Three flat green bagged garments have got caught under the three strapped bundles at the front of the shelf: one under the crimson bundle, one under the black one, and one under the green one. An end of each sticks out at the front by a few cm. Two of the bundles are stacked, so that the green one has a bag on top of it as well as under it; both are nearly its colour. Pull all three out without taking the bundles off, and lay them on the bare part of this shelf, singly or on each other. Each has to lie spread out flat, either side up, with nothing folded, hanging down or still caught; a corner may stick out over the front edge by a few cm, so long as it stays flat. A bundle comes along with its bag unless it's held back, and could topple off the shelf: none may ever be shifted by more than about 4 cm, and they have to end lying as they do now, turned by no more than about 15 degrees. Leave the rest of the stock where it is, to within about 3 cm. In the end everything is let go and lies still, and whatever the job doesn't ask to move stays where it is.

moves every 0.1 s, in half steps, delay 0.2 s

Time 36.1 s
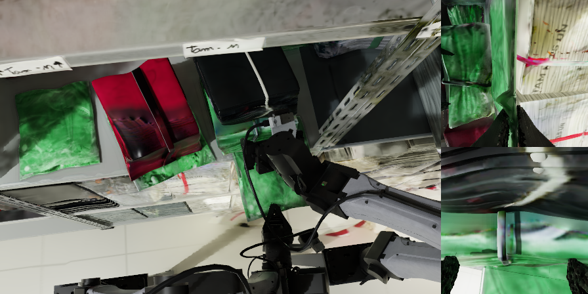C571 R524682319467566568594517529094 L533704281502525597507597475010

R522508504505506492500 L491476435500510502491
R520510502505506492500 L486478429496518500491
R522512502505506492500 L488472427492520497491
R520512500505506492500 L494456431491520493491
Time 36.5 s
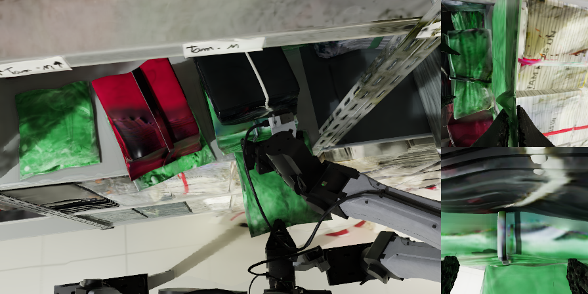C571 R524683319467566568594517529094 L534703271505527596507596473010

R520514498505506492500 L505448436489520487491
R518512498505506492500 L508426449493514489491
R519516494503504490500 L511406465499508492491
R530516476503502488500 L497376490506512495491
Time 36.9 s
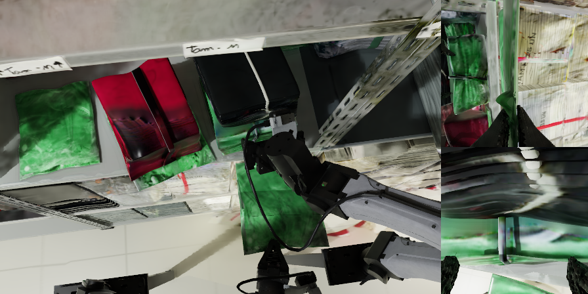C571 R524683319468565569595518527094 L531702260516534593504594465010

R540516459503500488500 L483350507514518497491
R557496447501486486500 L470338518518526500491
R569480438495472484500 L472342520520530502491
R579496422484458473500 L478348520520530500491
